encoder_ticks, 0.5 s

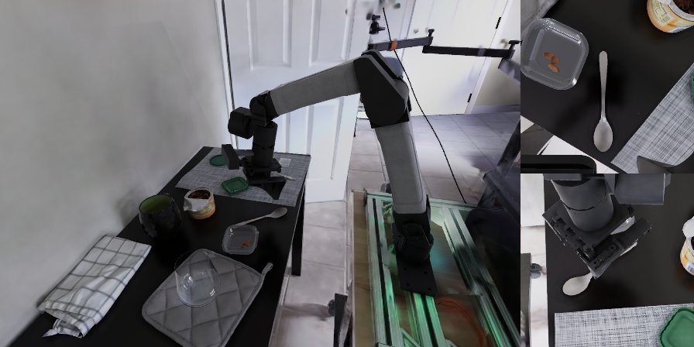R joints -12 112 90 -61 -7 -47, 360 -86 103, 15 10 -98, 59 -81 1, 73. Camera 189 495 544, 28 -79 -54, -95 -30 -5
1915,3320,3077,1350,1965,1510,73

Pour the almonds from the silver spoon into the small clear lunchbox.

1915,3326,3076,1348,1961,1510,74
